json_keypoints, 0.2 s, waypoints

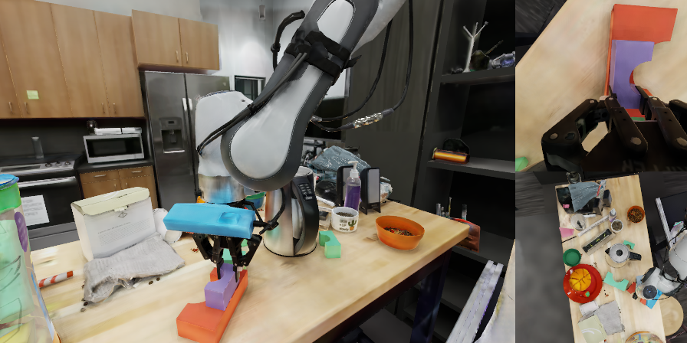R 402 263 59, 0 1 -100, 81 59 1, 30. Camera 58 457 370, 76 -61 -25, -63 -78 -2
{"arm": {"points": [401.7, 261.4, 178.7, 381.4, 248.1, 58.5, 422.2, 277.7, 58.9]}}

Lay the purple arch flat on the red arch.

{"arm": {"points": [400.7, 259.9, 180.5, 364.2, 234.6, 60.1, 437.6, 287.8, 60.9]}}
